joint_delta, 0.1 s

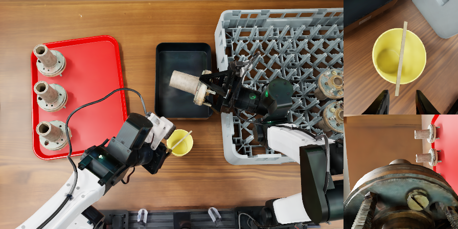R joints 5 95 32 62 -64 89, 335 -60 212, 33 94 -1, -4 0 -100, 93. L joints -35 63 37 -31 18 -5, 189 44 129, 23 -56 -80, -64 -70 31, 27. Camera 42 30 909, 30 -1 -95, -3 -100 0

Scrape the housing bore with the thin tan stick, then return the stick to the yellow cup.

R500500500500500500459 L455486524484413535499
